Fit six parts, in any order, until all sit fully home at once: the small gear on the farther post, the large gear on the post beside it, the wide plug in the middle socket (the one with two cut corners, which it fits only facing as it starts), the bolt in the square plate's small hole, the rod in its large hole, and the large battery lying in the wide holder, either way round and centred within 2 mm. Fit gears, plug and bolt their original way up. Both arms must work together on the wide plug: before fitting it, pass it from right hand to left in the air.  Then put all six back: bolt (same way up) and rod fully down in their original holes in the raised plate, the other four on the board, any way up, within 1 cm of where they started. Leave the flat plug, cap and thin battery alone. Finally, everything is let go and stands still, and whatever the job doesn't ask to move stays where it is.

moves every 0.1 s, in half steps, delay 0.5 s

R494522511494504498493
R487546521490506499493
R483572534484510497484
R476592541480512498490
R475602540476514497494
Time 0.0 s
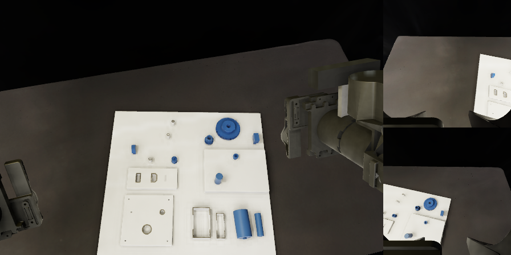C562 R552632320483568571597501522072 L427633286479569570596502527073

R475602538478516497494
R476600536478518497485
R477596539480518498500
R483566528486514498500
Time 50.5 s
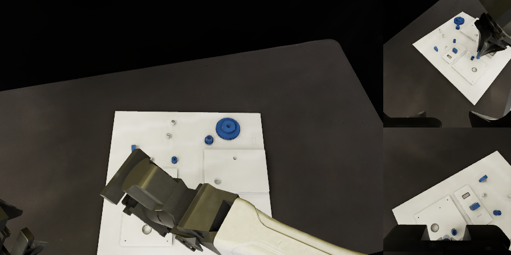C562 R481665289452583528551500586014 L433646278551568552571500430074

R480498490502494501490
R481498494503494503490
R480500496503494503490
R480506496503494503490
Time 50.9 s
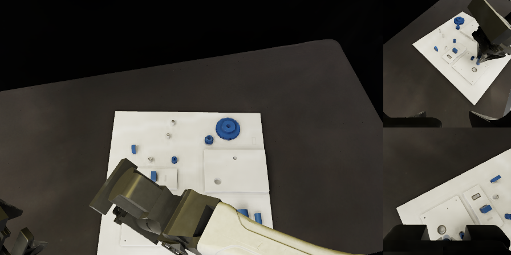C562 R480670287454585526549500587014 L433646278551568552571500430074

R482512496503494503490
R485510495
R487506494
R490502493
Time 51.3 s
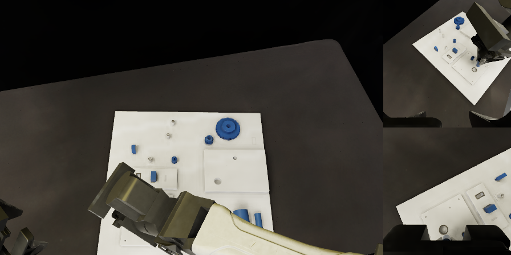C562 R479671286454585525548500588013 L433646278551568552571500430074

R490502493
R490502493
R490502493
R492502493
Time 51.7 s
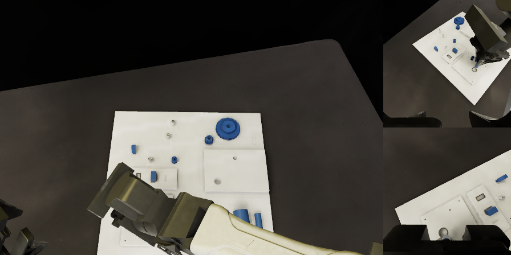C562 R478672286454585525548500588013 L433646278551568552571500430074

R494500494
R497500497
hold
hold
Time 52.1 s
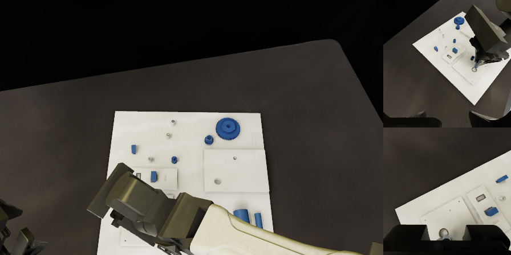C562 R478672286453585525548500588013 L433646278551568552571500430074

hold
R500506500498502499490
R500512500497504501490
R500514500
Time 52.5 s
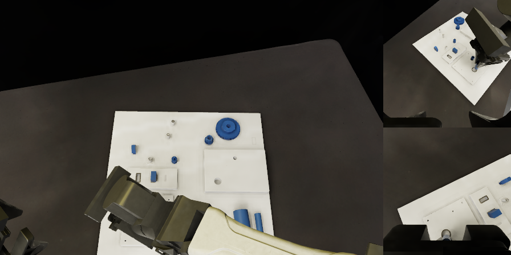C562 R477672285453584525546499589013 L433646278551568552571500430074

R501512498
R500510500
R498506499
R498506499
R500506500
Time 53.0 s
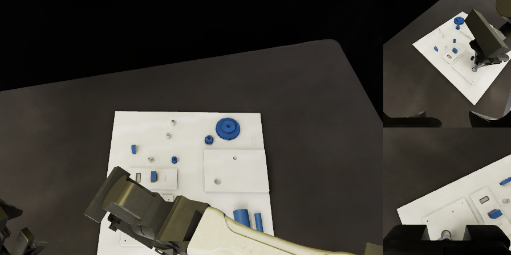C562 R477674285453585525546499589013 L433646278551568552571500430074

R501504498
hold
hold
hold
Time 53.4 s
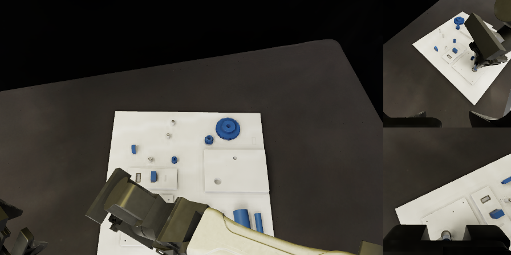C562 R477675286452584525546499589013 L433646278551568552571500430074

hold
R501502498496506501490
hold
R500502500
R500502500
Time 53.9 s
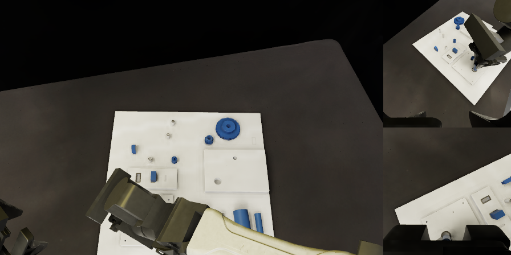C562 R477675285452584525546500589013 L433646278551568552571500430074

R500502500
R500504500
R500504500
R499504502
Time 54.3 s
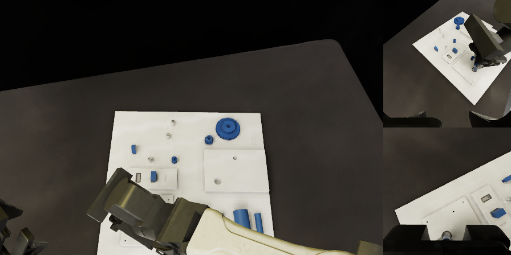C562 R477675285453584525548501588013 L433646278551568552571500430074

R499504502
R497504503
R497504503
R495504503502498501490
R497504503503500503490
R497504501506500508490
R500504500508500513490
R503500499509498518490
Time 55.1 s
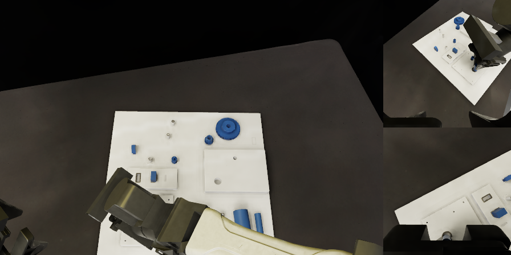C562 R477676285453584525549501587013 L433646278551568552571500430074

R503494497510498520490
R503494497509498518490
R503494499508498515490
R503494499505498510490
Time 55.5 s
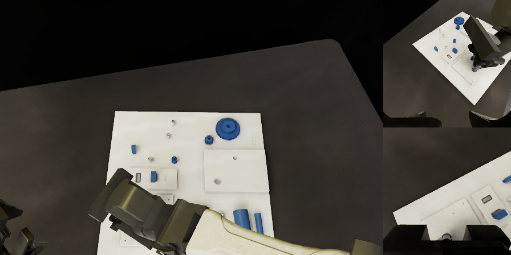C562 R476677286449582527549501587014 L433646278551568552571500430074

R501494498503498505490
R501494498
R503494499
R501494498
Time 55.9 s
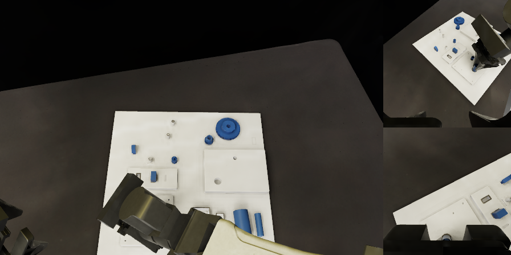C562 R477678285443576531549501587013 L433646278551568552571500430074

R501496498
R501496498
R501496498
R501496498
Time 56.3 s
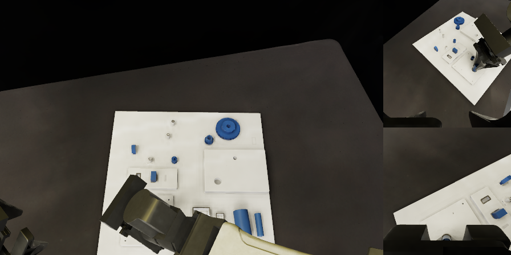C562 R477678285442575531549501587013 L433646278551568552571500430074

R501496498
R501496498
R501496498
R501496498
R503496499
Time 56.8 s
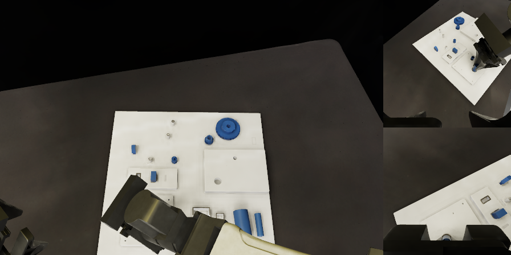C562 R477678285442575531548501588013 L433646278551568552571500430074

R501496498
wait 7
R502498501500502500519
R502496501500502500519
R500496500500502500518
R502496501
R511482497
R519462493
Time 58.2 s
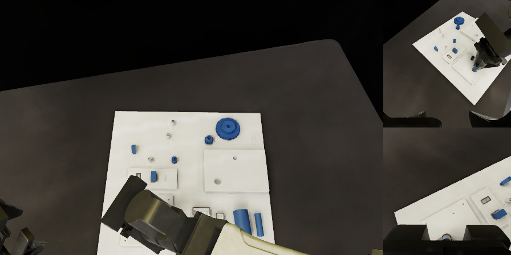C562 R477677285441575531547501588023 L433646278551568552571500430074

R528438490
R533426489501504498500
R549438492495518494500
R563456499490532491500
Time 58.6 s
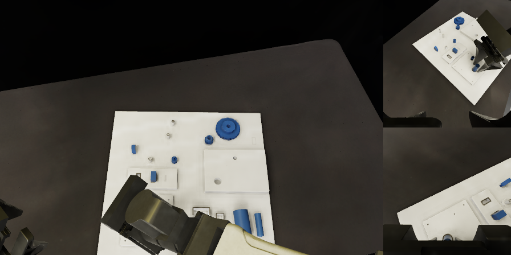C562 R477675284440574530547502588031 L433646278551568552571500430074

R573478507486544485500
R579494515486552483500
R583502522487558481500
R586504527487560481500
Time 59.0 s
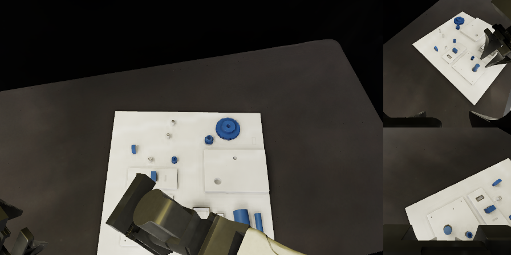C562 R482665282440574531548503588031 L433646278551568552571500430074

R588506526487562481506
R589506522487560481506
R590506520489560482505
R591508518489560482500
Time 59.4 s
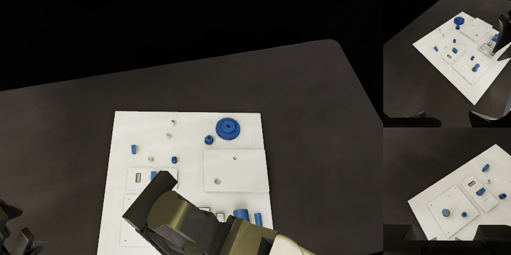C562 R493662280450580534565509575031 L433646278551568552571500430074

R593510519488560479500
R596514516488558479500
R596514514486558479500
R595512511488556479500
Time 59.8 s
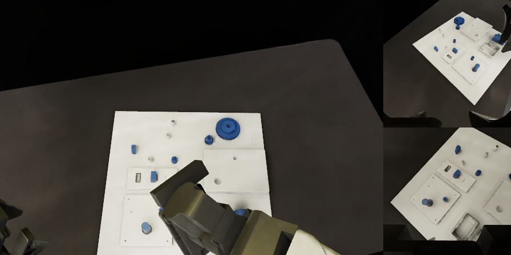C562 R503662281462585537581510558038 L433646278551568552571500430074

R588524513488552479505
R577532514490546480505
R567536515492538481500
R552530515495528484500
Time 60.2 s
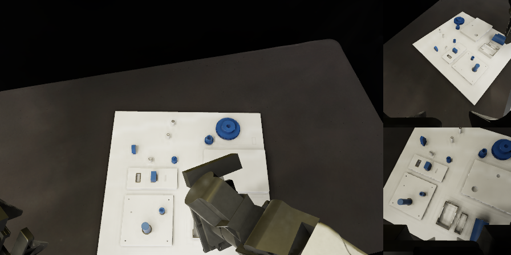C562 R515662282477590538594509534038 L433646278551568552571500430074

R537530516498520487500
R528532517500514487500
R524534518500510487500
R518532523502510488500
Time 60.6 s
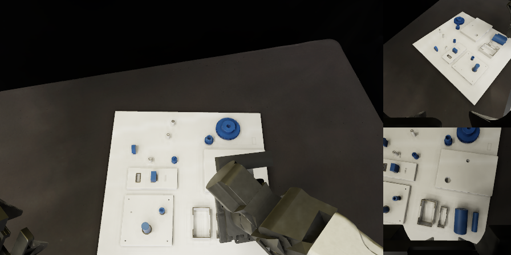C562 R525664283490593535599506511042 L433646278551568552571500430074

R512532527503510490500
R510534528505508491500
R509534532507508492500
R506528533506508494500
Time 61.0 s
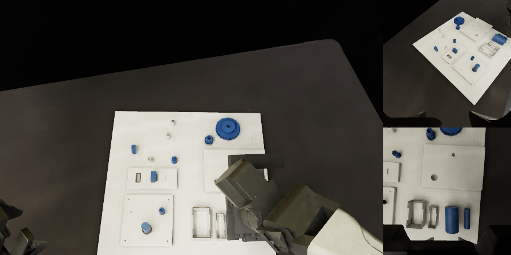C562 R529667282494594533600504505042 L433646278551568552571500430074

R504522533508508494500
R502516532508506494500
R504516528508506494500
R504516528506506494500
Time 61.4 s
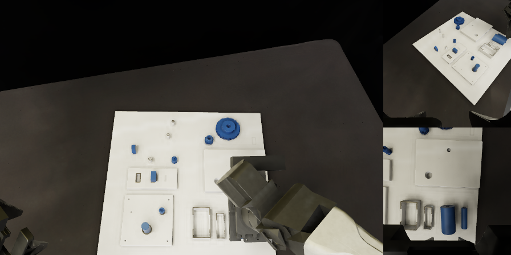C562 R530670282496595531600503504042 L433646278551568552571500430074

R504516528506506494500
R503512524506504494500
R501504517506502495500
R501500511
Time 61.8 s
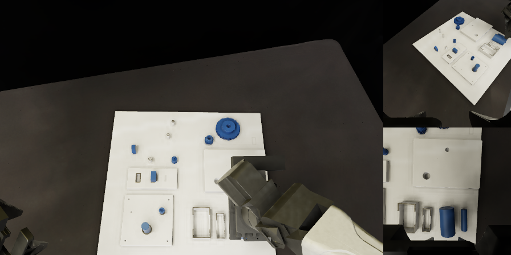C562 R530671283497595531600503503042 L433646278551568552571500430074

R501498504
R499498502
hold
hold
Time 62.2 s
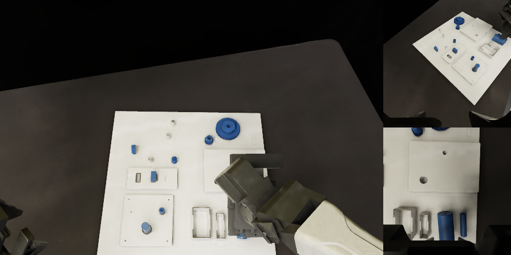C562 R531673286500594533600500501042 L433646278551568552571500430074

hold
hold
hold
R497510503499494502500
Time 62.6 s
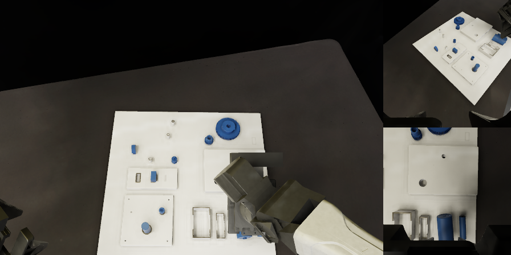C562 R531673286501594534600499501042 L433646278551568552571500430074

R496520505499490502500
R496522505499490502500
R497526501499488502500
R499528496497486501500
R499528496497486501500
R497528495496486501500
R497528495496488501500
R498528493495492503500
R499522491497494503500
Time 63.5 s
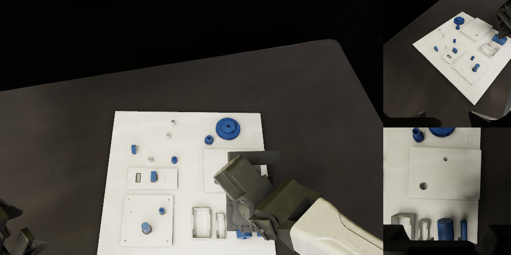C562 R531675288500593536600499504042 L433646278551568552571500430074

R499516489497494503500
R497510491497494503500
R497508491495494503500
R497508489495494503500
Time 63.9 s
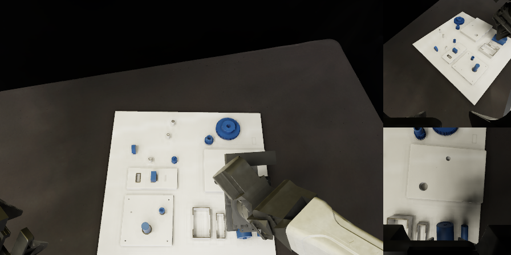C562 R531678289499593536600498507042 L433646278551568552571500430074

R497508489495494503500
R499508489496496501500
R501506492
R501504496
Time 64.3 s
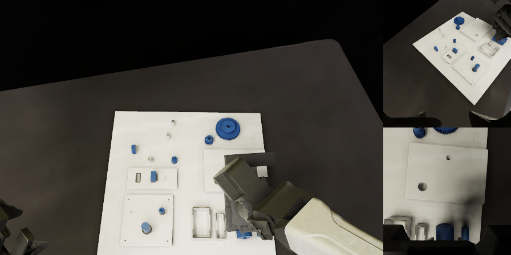C562 R531679289499593536600499507042 L433646278551568552571500430074

hold
hold
hold
hold
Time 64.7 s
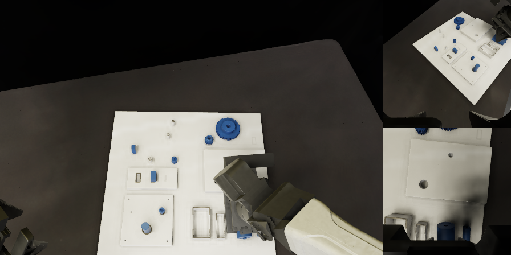C562 R530680288497594534600500509042 L433646278551568552571500430074

R500500500500500500460
R500500500500500500460
R500500500500500500471
R500500500500500500472
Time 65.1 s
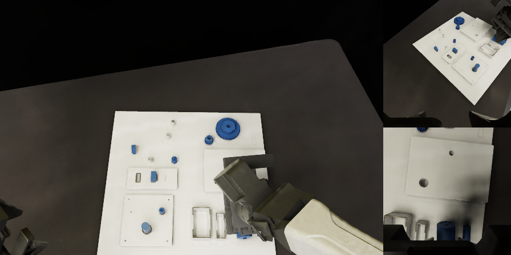C562 R531680288497594534600500510042 L433646278551568552571500430074

R500500500500500500472
R500500500500500500472
R500492500
R500484500
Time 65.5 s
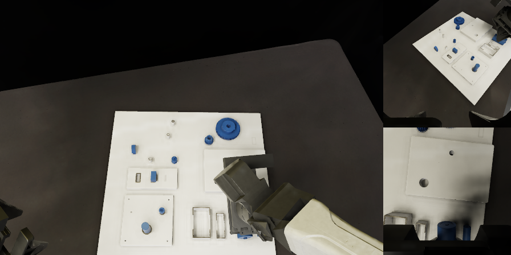C562 R530680288497594534600500510029 L433646278551568552571500430074

R500468500
R500452500
R500428500
R499408502
R473406498497504501490
R452414493492506499490
R433444487486512498490
R428478477480512496490
R442498471479514493490
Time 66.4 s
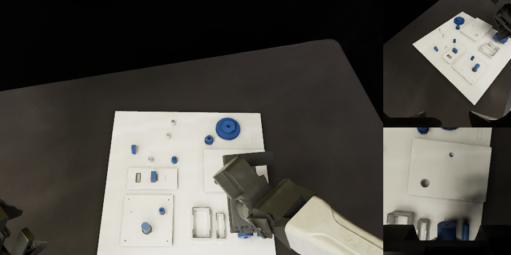C562 R530675288497594533600499510029 L433646278551568552571500430074

R458496474483514495490
R466496483489514496490
R470498488492512499490
R475502492492510499490
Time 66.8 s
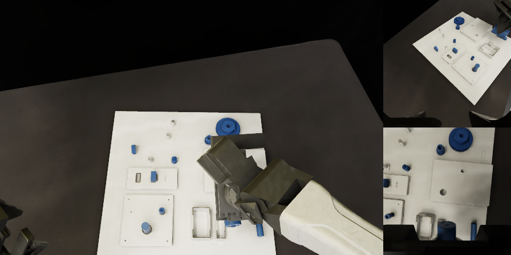C562 R519665291496595532600502508029 L433646278551568552571500430074

R477502493494508500490
R477496495496506501490
R479490493
R483492495
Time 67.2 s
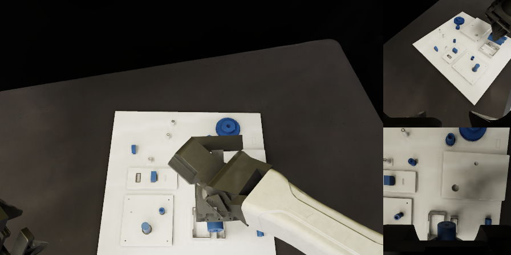C562 R513668289499597526600500503029 L433646278551568552571500430074

R487496496
R489500496
R489504496
R486502498
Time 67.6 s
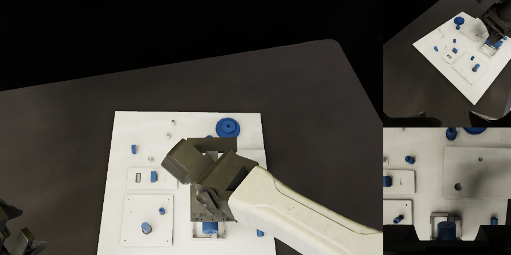C562 R511671289501597523600498501029 L433646278551568552571500430074

R489502496
R489500496
R489498496
R489498496
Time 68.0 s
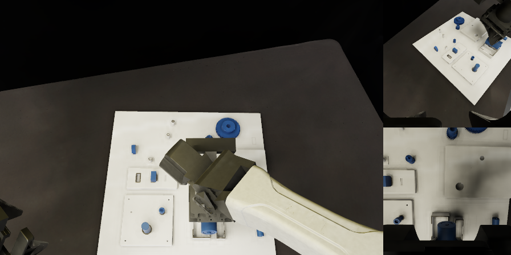C562 R511671289502597523600498501029 L433646278551568552571500430074

R489498494
R490498497
R492498498
R496498501
R496498501
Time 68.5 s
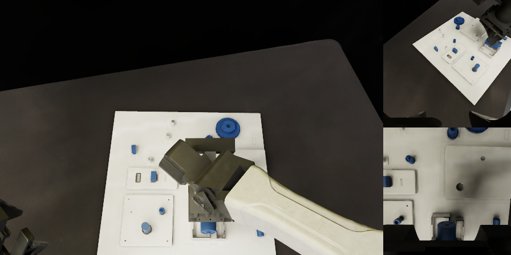C562 R511672289501597523600499500029 L433646278551568552571500430074

R497498501
R497498501
R497498503
R499498504
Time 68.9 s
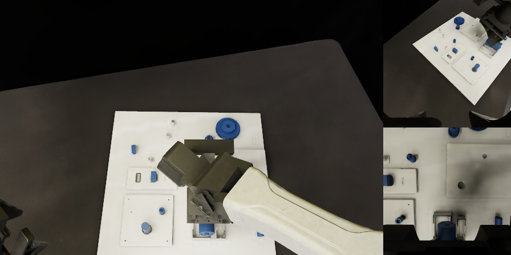C562 R510672288501597523600499500029 L433646278551568552571500430074

R499496502
R499496502
R497496501
R499496502
R499496502
R499496502
R499496502
R499496502
R499496502
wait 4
R498504499
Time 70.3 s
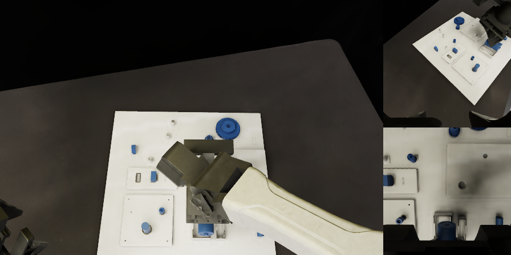C562 R510672288501597523600499499029 L433646278551568552571500430074

R496510499498500499490
R496510499
R496516499
R496520499
R496522499
R499524497
R499524497
R499526496
R502524494
R504520493
R504518493
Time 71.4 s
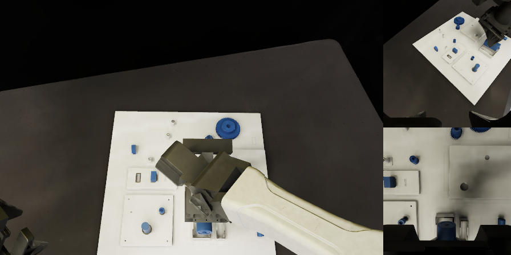C562 R508672289500597524600501500029 L433646278551568552571500430074

R505518491
R505518491
R507514492
R507510492
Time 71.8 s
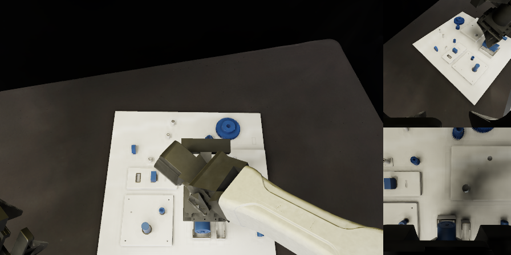C562 R508673290500597524600501500029 L433646278551568552571500430074

R504506495
hold
hold
hold
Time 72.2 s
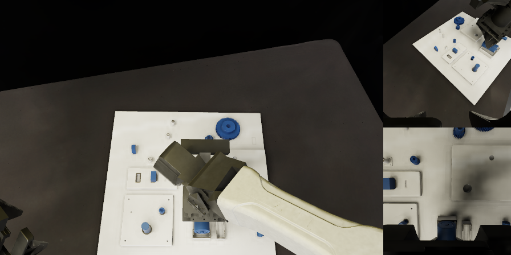C562 R508675289500597523600500500029 L433646278551568552571500430074

R499500502
R497500503
R496502505
R494500505
